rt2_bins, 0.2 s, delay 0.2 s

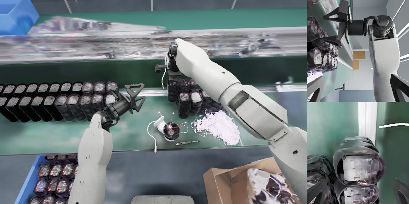R 745 -50 169, 1 -1 -100, 100 -1 1, 89. L 559 114 293, 67 -74 0, -1 -1 100, 89. Base. Head 0 58. Camera 160 60 834, 54 1 -84, 0 -100 -1

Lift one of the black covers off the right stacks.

0 130 127 121 128 128 128 2 128 128 128 128 128 128 3 128 128 128 128 128
